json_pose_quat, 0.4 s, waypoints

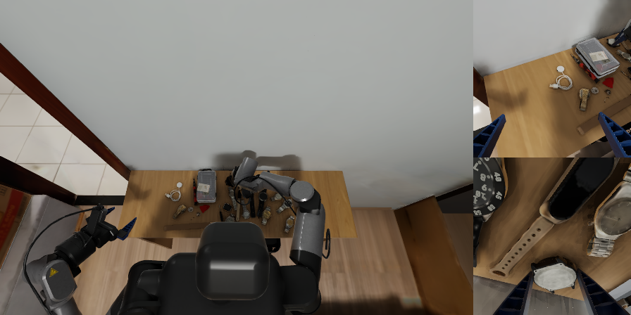R 488 -22 18, 29 18 -94, -53 85 0, 48. L 239 402 256, 74 -34 -58, -39 -92 4, 101. Camera 42 -38 1143, 45 0 -89, 0 -100 0
{"right": {"position": [0.488, -0.022, 0.018], "rotation": [0.165, -0.271, 0.947, 0.047], "gripper": 0.048}, "left": {"position": [0.239, 0.402, 0.256], "rotation": [0.110, 0.873, -0.169, 0.444], "gripper": 0.101}}

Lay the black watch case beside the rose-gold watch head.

{"right": {"position": [0.487, -0.023, 0.032], "rotation": [0.164, -0.273, 0.947, 0.047], "gripper": 0.004}}
